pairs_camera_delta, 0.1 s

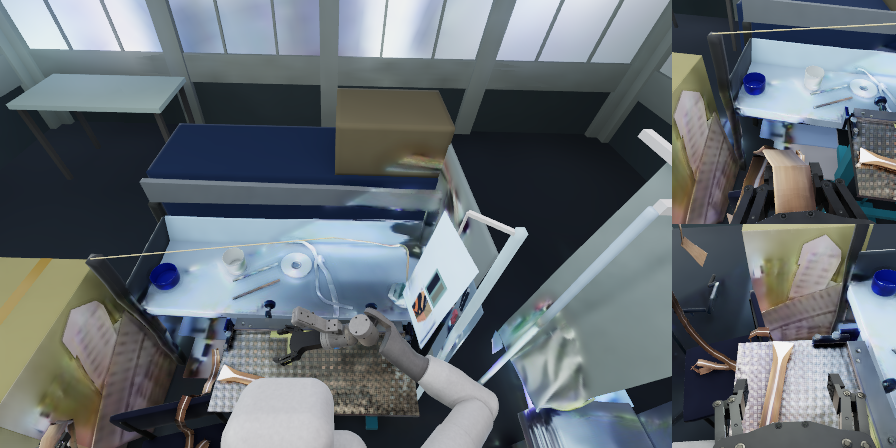R -160 343 918, -92 26 30, 2 -72 69, 72. L -580 448 672, -11 -42 90, 99 -16 4, 30. Camera 1140, 2 -69 -72

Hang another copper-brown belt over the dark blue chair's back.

R: position x=+0 y=+0 z=+0 grip=+1 | L: position x=-11 y=+26 z=+40 rotation rx=-13.3 ry=-3.4 rz=-0.8 grip=-30
